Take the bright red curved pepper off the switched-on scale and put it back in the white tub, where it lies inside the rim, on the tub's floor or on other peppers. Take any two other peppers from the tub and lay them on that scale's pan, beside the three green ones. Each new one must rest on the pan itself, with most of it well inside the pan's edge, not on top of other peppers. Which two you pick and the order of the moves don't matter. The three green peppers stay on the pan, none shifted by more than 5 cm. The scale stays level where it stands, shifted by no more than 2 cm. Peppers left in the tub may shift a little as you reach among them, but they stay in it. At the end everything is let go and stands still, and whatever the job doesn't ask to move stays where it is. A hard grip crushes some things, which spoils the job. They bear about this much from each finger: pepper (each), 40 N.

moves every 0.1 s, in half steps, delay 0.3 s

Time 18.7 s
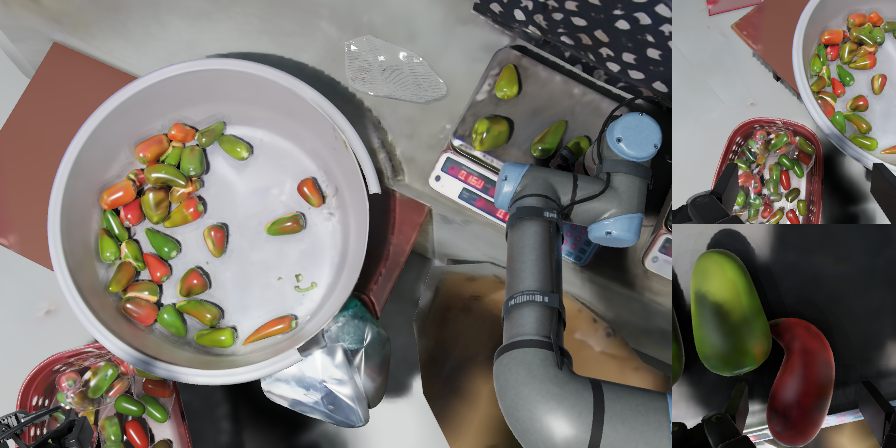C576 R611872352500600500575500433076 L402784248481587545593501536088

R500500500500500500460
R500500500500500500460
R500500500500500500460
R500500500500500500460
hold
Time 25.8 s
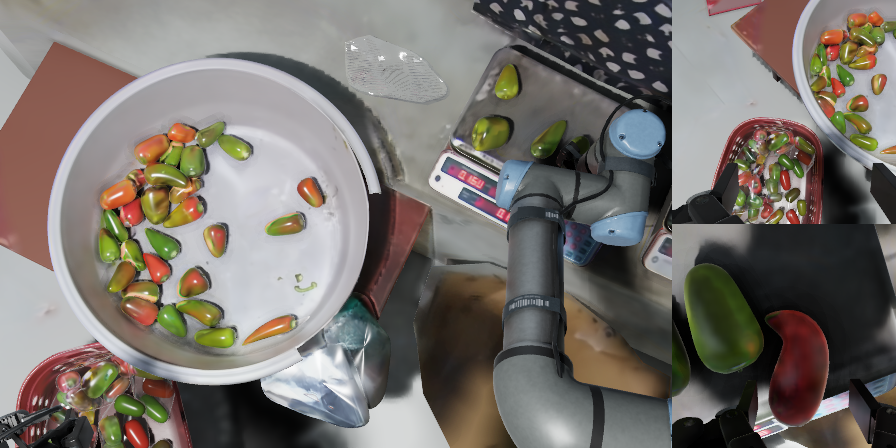C576 R611868351500600500563500422064 L402784248481587545593501536088

R500510498
R500508498
R500510498
R500510498
R500510498
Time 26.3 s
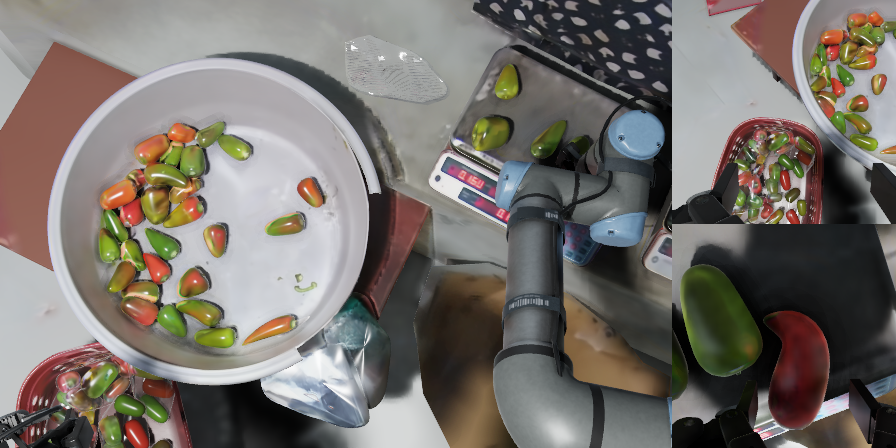C576 R611869351500600500562500422064 L402784248481587545593501536088

R500508498
R500508498
R500510498
R500510498
R500510498
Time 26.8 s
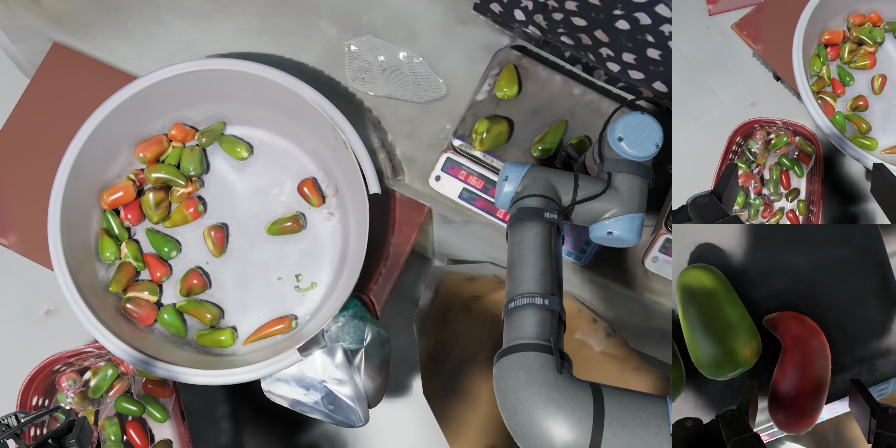C576 R611870351500600500562500422064 L402784248481587545593501536088

R500508500
R500510498
R500508498
R500508498
R500508500
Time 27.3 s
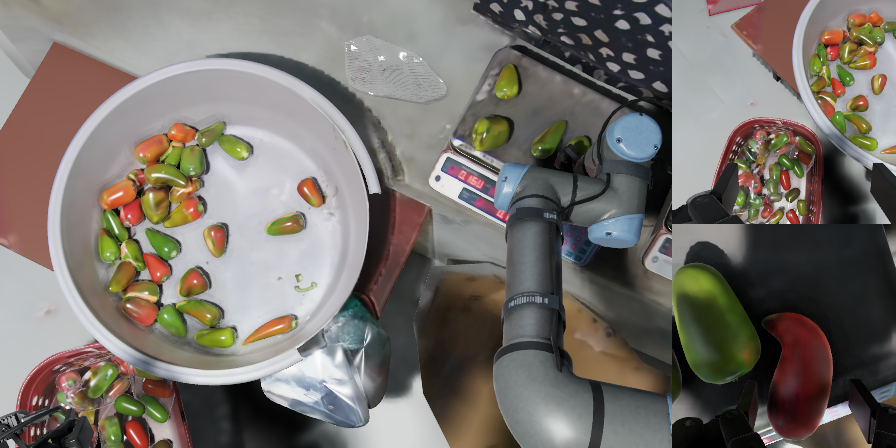C576 R611871351500600500562500422064 L402784248481587545593501536088

R500510498
R500510498
R500510498
R500506498
R500504498
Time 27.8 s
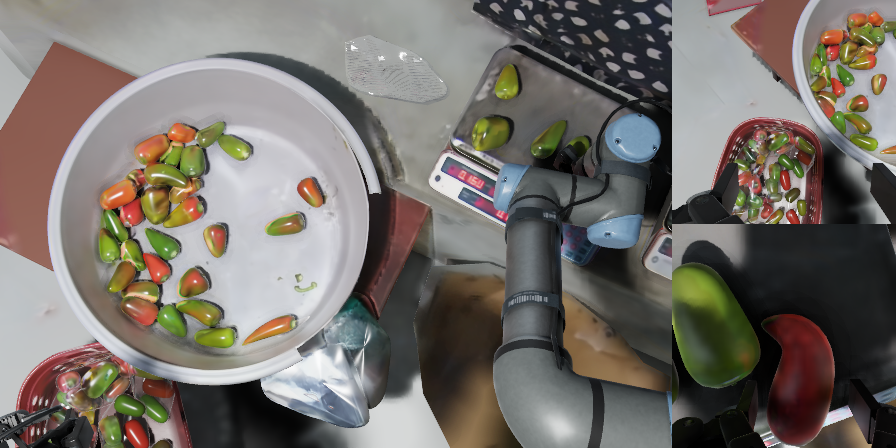C576 R611872351500600500562500422064 L402784248481587545593501536088

hold
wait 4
R500502500500500500460
R500502500500500500460
R500500500500500500460
R500500500500500500460
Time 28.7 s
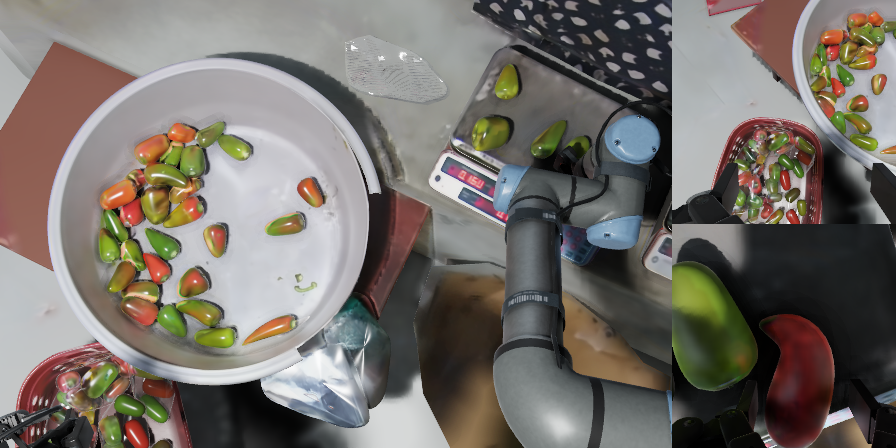C576 R611873351500600500562500422063 L402784248481587545593501536088

R500500500500500500460
R500500500500500500460
R500500500500500500460
hold
hold
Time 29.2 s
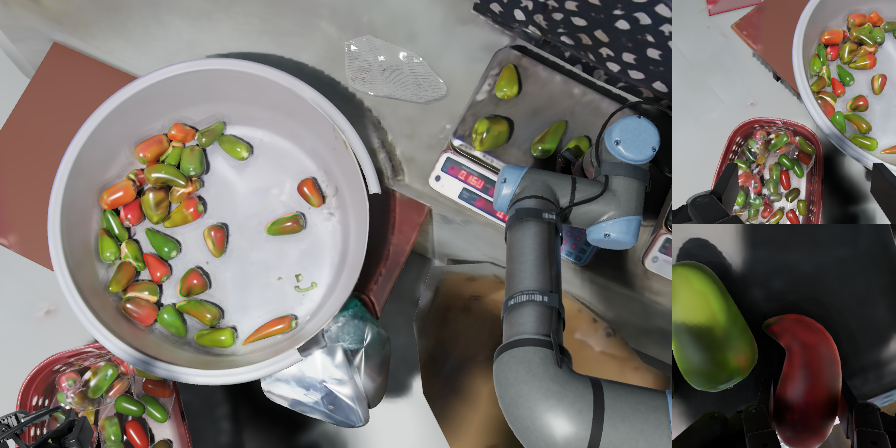C576 R611873351500600500562500422044 L402784248481587545593501536088

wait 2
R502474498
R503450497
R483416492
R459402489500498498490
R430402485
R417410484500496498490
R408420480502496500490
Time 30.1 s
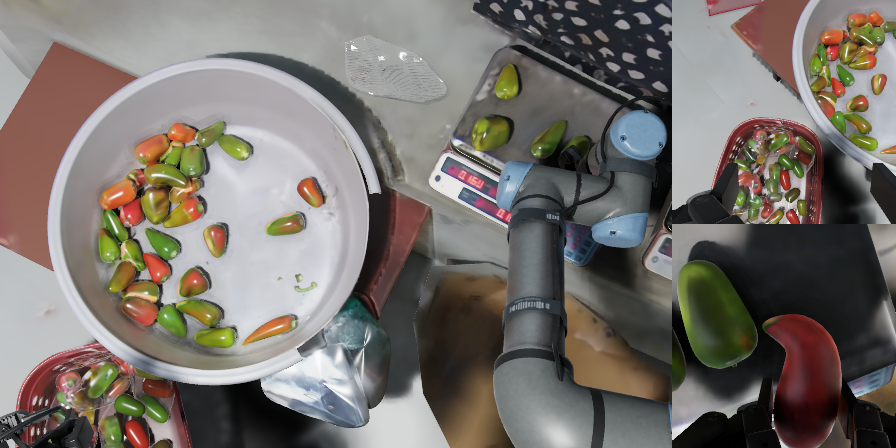C576 R608862349500600499562500422044 L402784248481587545593501536088

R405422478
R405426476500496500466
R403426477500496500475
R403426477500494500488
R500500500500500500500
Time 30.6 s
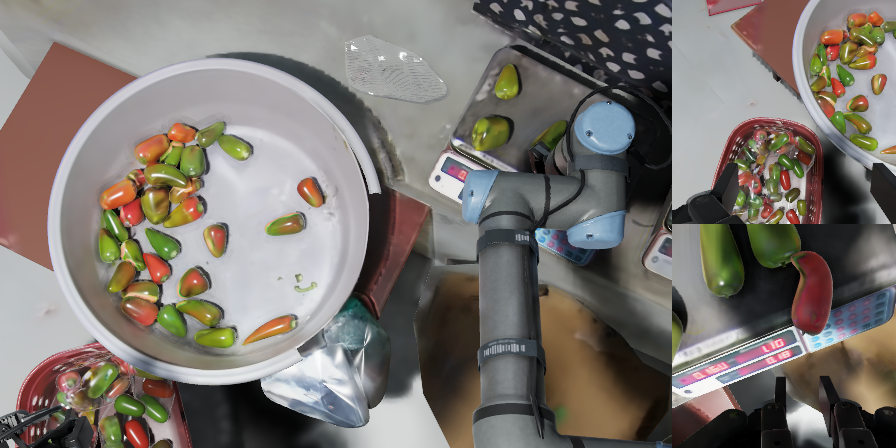C576 R586842345500600499565499424006 L402784248481587545593501536088

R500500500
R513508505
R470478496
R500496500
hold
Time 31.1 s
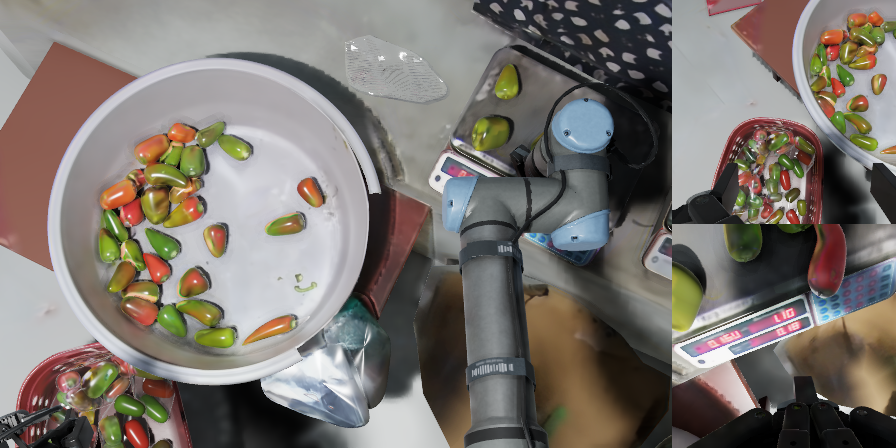C576 R579838343500600499565499424000 L402784248481587545593501536088

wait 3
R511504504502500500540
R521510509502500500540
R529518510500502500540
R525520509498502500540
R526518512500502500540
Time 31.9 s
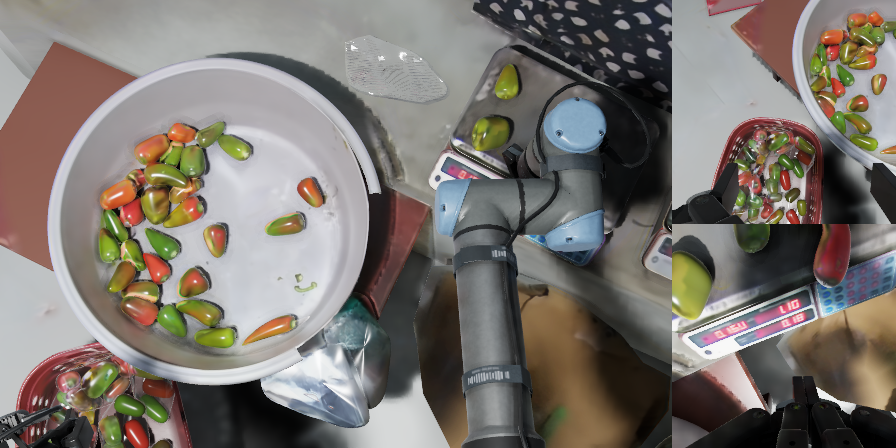C576 R581837344500600500565500424015 L402784248481587545593501536088

R526518512500502500531
R529518510500502500519
R519514506500502500506
R519514506
R521516509
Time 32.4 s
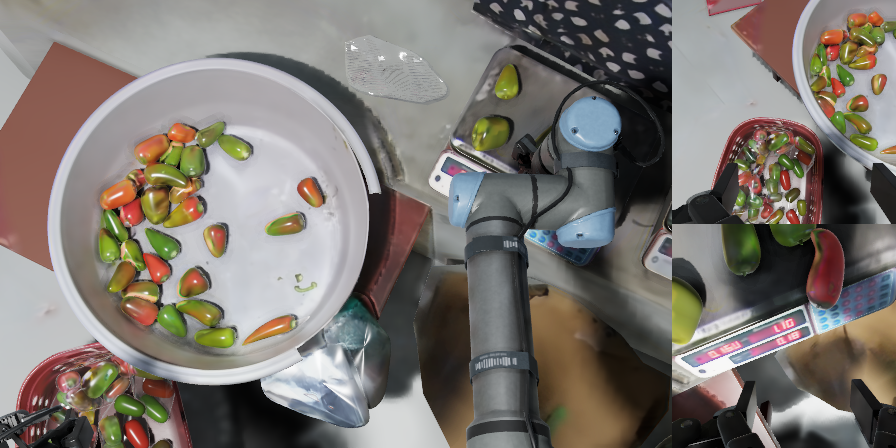C576 R587841346500600500564500423072 L402784248481587545593501536088

R527520510
R526518512500502500500
R527520510
R527520510
R527520510500502500500
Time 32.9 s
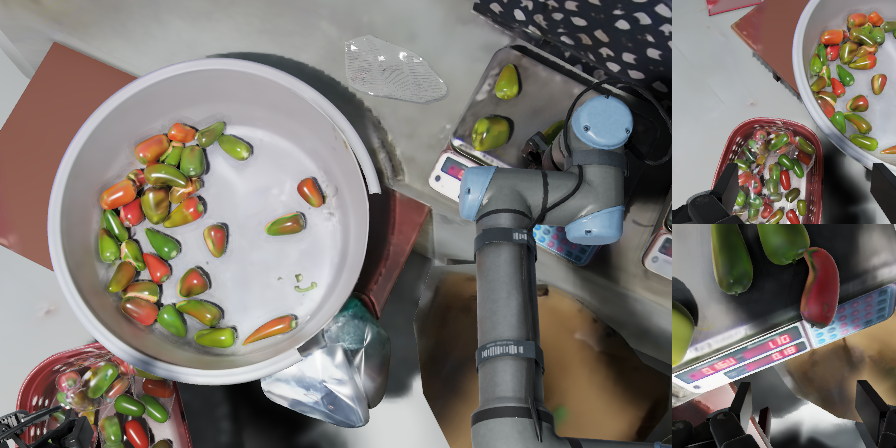C576 R592845348500600500563500422072 L402784248481587545593501536088

R521514509
R521516509
R521516509500502500500
R523520509
R521518509
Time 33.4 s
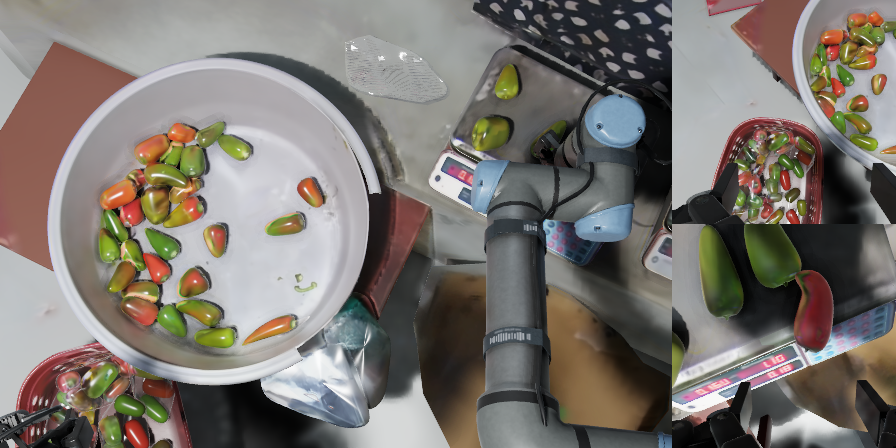C576 R597848350500600500562500421072 L402784248481587545593501536088

R519518508
R517516508500502500500
R515514505
R515512505
R513512505
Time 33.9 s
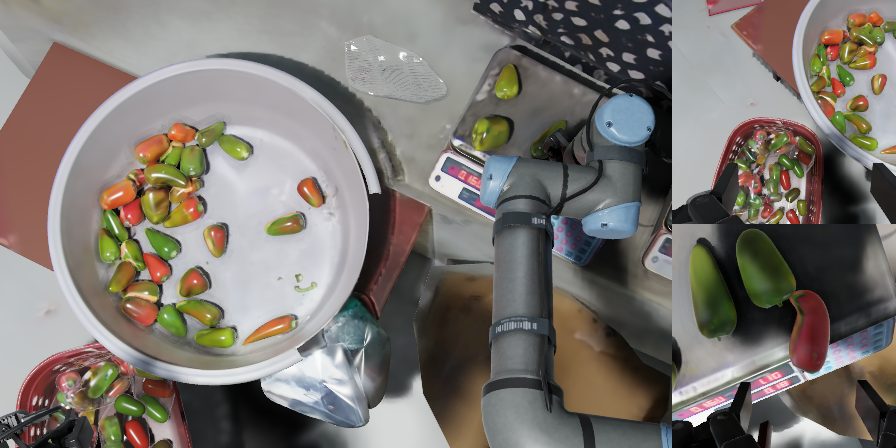C576 R601851351500600500561500421072 L402784248481587545593501536088

R511512504
R509510504
R509508504500502500500
R507508504
R507510504
